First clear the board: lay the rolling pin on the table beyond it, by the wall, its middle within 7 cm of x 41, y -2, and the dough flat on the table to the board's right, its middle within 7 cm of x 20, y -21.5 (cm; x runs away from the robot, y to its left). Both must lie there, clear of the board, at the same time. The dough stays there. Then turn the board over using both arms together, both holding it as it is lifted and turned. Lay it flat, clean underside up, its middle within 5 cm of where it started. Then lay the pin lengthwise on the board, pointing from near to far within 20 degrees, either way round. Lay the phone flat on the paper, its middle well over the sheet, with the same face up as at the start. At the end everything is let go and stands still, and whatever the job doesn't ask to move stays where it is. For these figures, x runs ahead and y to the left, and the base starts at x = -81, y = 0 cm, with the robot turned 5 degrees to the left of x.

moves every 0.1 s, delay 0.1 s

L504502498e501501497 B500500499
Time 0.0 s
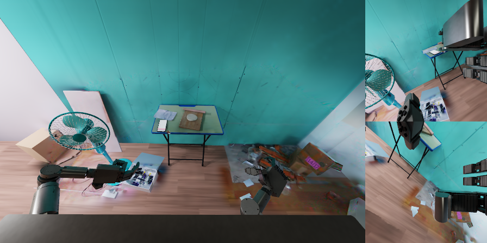C541 R607673346481571567402494479124e603634243 L401674353470547583595507531129e384630263 E500541

L515506492500500497500e505504489
L530511483501500494500e511507477
L545514473501499491500e516509464
L557513463500498487500e520508454
L565508455500496484500e523505445
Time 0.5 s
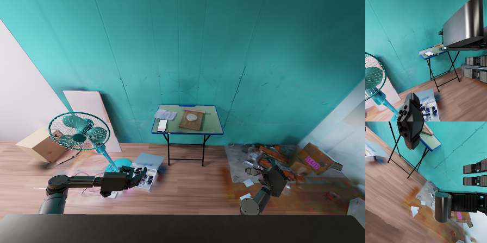C541 R607673346481571567402493479124e603634243 L417678343475548584595497531128e389632250 E500541

L568499450498493481500e526499438
L568490446496489477500e528492434
L562480447493485474500e530483432
L551474450489482473500e530475433
L537470456486479474500e529467437
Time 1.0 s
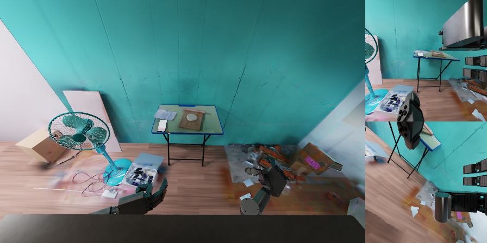C541 R607673346481571567402493479124e603634243 L452672316482562576579462549128e404628217 E500541

L525471460483476474500e527460441
L513475468481475476500e526457450
L504481473479476478500e524456459
L497488476479477480500e521457467
L494493479481480483500e518460475
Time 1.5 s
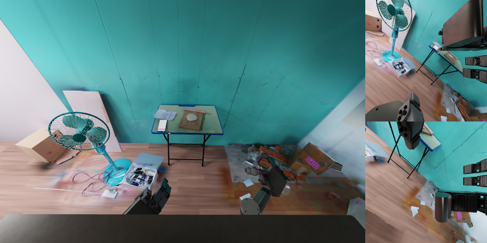C541 R607673346481571567402493479124e603634243 L462658298490589544528460587127e417608190 E500541

L494497482483484487500e514467483
L495500487487488491500e510475489
L497502491492493495500e506486494
L499502496497498498500e502495498
hold
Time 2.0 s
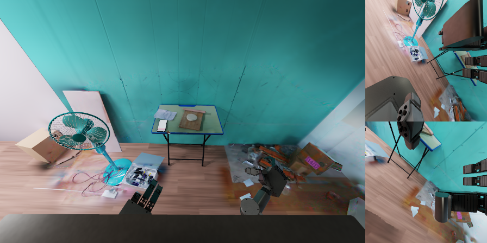C541 R607673346481571567402493479124e603634243 L459656291499598522501478598127e423594182 E500541

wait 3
B505500499
B510500499
B515500499
B518500499
B519500499
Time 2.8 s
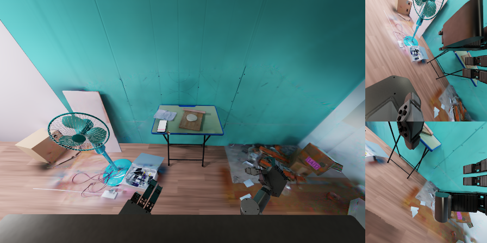C541 R611672340481571568402493480124e606634237 L463656286500598521501479598127e426593178 E500541

B520500499
B520500499
B520501499
B520501499
B520501499
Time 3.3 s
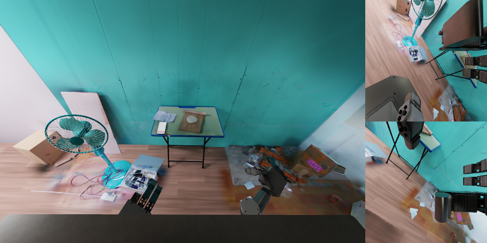C542 R611676340481571568402493480124e606637237 L463659287500598521501479598127e426597178 E500541

B520501499
B520501499
B520501499
B520501499
B520501499
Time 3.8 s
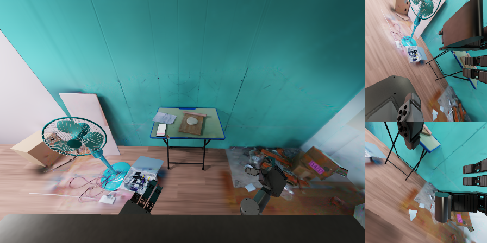C542 R608673340482571568402493480124e603635237 L460657287500598521502479598127e422594179 E500541

B520501499
B520501499
B520501499
B520501498
B520501498
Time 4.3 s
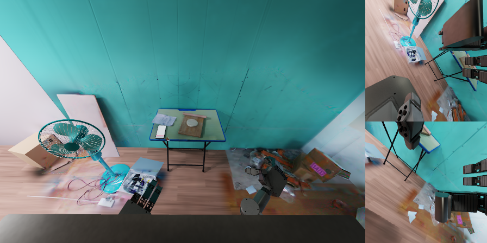C541 R617669344480571567403493478124e614631240 L470653288499598521500479598127e435590179 E500541

B519501499
B519501499
B519501499
B520501499
B520501498
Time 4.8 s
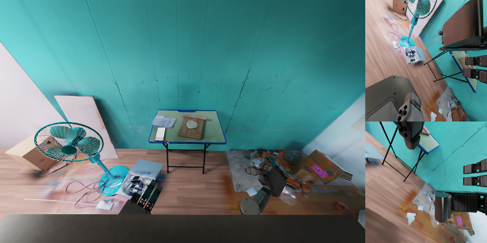C541 R613668340482571568402493480124e607630237 L464652287500598521502479598127e427589179 E500541

B520501498
B520501498
B520501499
B520501499
B520501499
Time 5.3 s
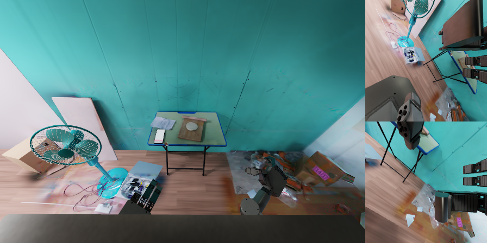C541 R609667338481571567402493479124e606629235 L462651283500598521500479598127e426588174 E500541

B520501499
B520501498
B520501498
B520501499
B520500499
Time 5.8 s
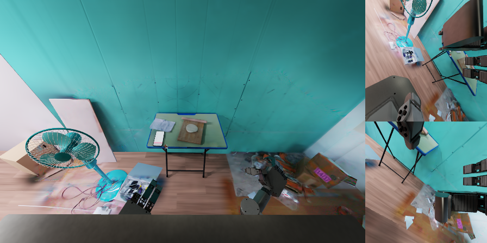C541 R611677344481571568402493480124e606638241 L463660290500598521501479598127e426598182 E500541

B520500499
B520500499
B520500498
B520500498
B519500498
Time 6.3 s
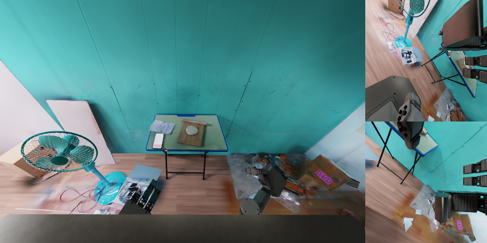C541 R610675341481571568402493480124e605636237 L462658287500598521501479598127e425596178 E500541

B519500499
B519500499
B520500499
B520500498
B520500498
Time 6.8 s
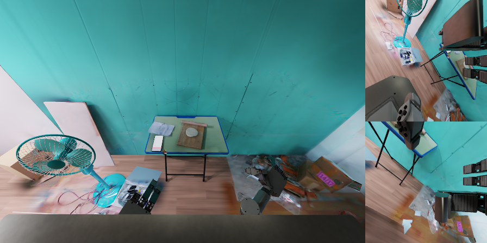C540 R612671343480571567403493479124e608633240 L464654288499598521500479598127e428592179 E500541

B520500498
B520500499
B520500499
B520500499
B520500499
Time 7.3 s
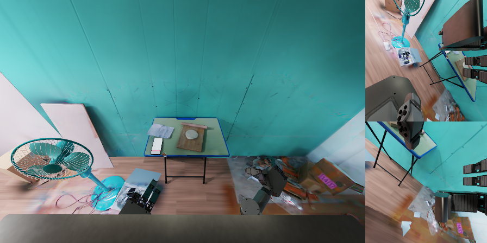C541 R610672342480571567403493478124e607633238 L463655285499598521499479598127e428593176 E500541

B520500498
B520500498
B520499499
B520499499
B520499498
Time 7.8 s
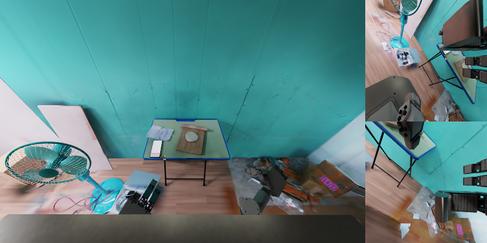C541 R611672340482571568402493481124e605633236 L462655288500598521502479598127e424592179 E500541

B520499498
B520499499
B520499499
B520499498
B520499498
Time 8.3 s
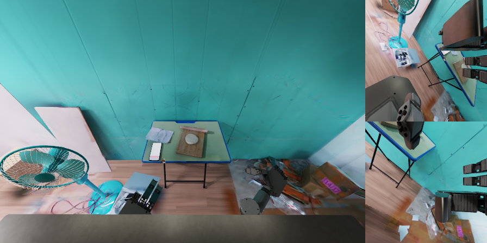C541 R615671341481571568402493480124e610632237 L467654287500598521501479598127e430592178 E500541

B520499499
B520499499
B519499499
B519499498
B519499498
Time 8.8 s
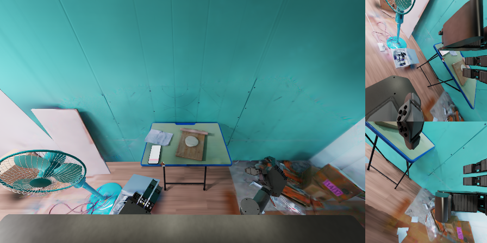C541 R610670342481571567403493479124e606631239 L462653287499598521500479598127e426591178 E500541

B520499498
B520499499
B520499499
B520499499
B520499499
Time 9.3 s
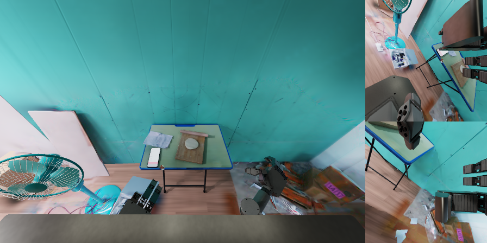C541 R610671341481571568402493480124e605633238 L462654287500598521501479598127e425592178 E500541

B520499498
B520498498
B520498498
B520498499
B520499499
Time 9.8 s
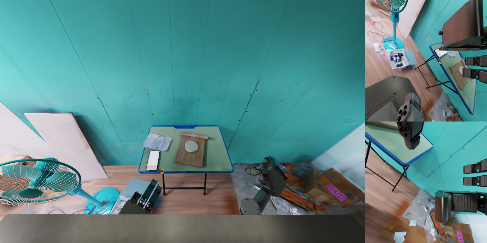C541 R612677344480571567403493479124e609638240 L465660288499598521500479598127e429597179 E500541

B520499499
B520499499
B520499499
B520499498
B520499498
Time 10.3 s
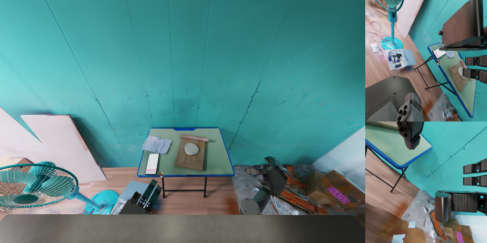C541 R612672342481571568402493480124e608634238 L464655288500598521501479598127e428593179 E500541

B520499498
B520499499
B520499499
B520499499
B520499499
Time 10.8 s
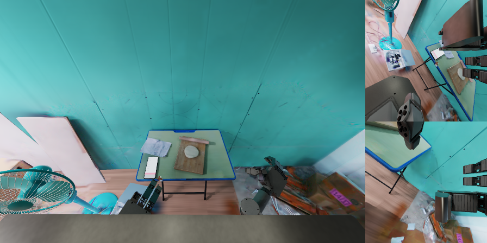C541 R609675339481571567402493479124e605637236 L461659284500598521500479598127e425596175 E500541

B520499498
B520499498
B520498498
B520498499
B520498499
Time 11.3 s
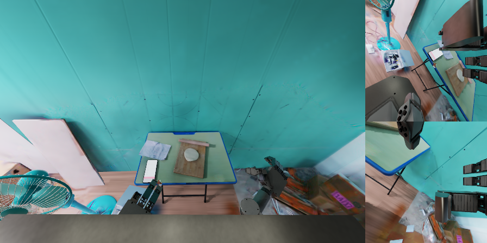C541 R611673340481571568402493479124e606635237 L463656286500598521501479598127e426594177 E500541

B520499499
B520499498
B520499498
B520499498
B520499499
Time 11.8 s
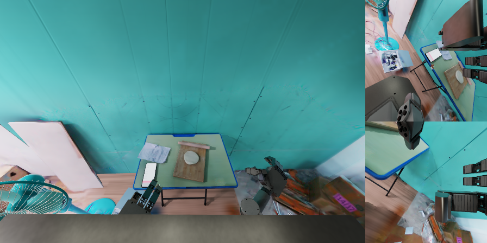C541 R608670343481571567402493479124e604632240 L460654288500598521500479598127e424591179 E500541

B520499499
B520499499
B520499499
B520499498
B519499498
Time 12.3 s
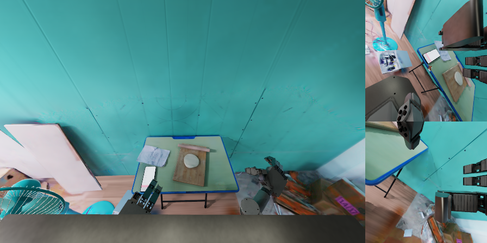C541 R610672342480571567403493479124e606633238 L462655286499598521500479598127e427593177 E500541

B519499499
B519499499
B520499499
B520499498
B520499498
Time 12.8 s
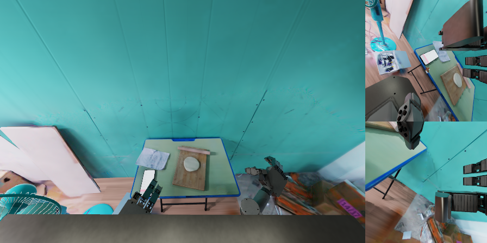C541 R615671341481571568402493480124e611632238 L467654287500598521501479598127e430592178 E500541

B520498498
B520498499
B520498499
B520499498
B520499499
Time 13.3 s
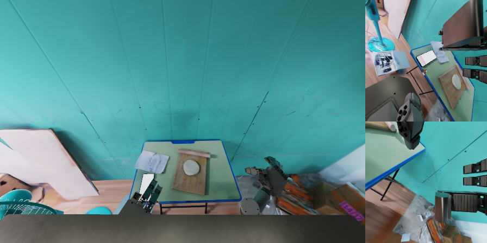C541 R611671341481571568402493480124e606633238 L462655288500598521502479598127e425592179 E500541

B520499499
B520499499
B520499498
B520499498
B515499499
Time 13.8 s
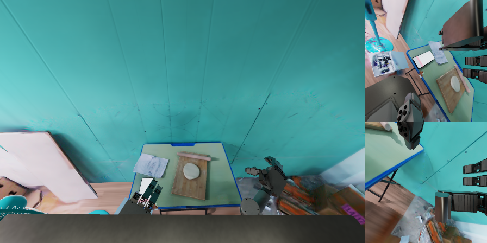C541 R610672340481571568402493480124e606633236 L462655286500598521501479598127e426592176 E500541

B510499499
B505499500
hold
hold
hold
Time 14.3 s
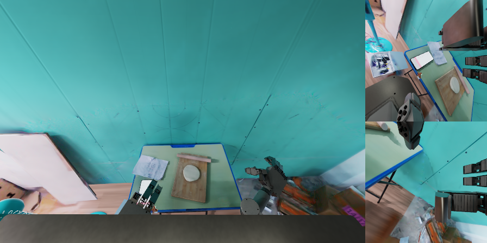C541 R613667342481571567402493479124e609629238 L465650287500598521501479598127e429588178 E500541

R484497506497495497493
R468494512495491494493
R456492516493487492491
R448490520492485491490
R444490521492484490492
R445490521492484490490
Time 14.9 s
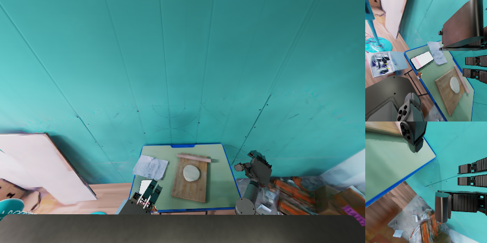C541 R593664349480582553409503459100e607629243 L465650287500598521501479598127e429588178 E500541

R444489521492484491490
R445490520491484490491
R444490521491484491489
R444489522492484491491
R444489521492484491491e477494521
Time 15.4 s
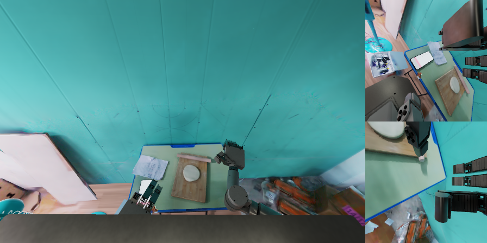C541 R562659360484593532427510433073e601627254 L465650287500598521501479598127e429588178 E500541

R444488521491484491491e474492522
R443489521491483491489
R444489522492484491490
R452490518493487493494
R460491515494489495495
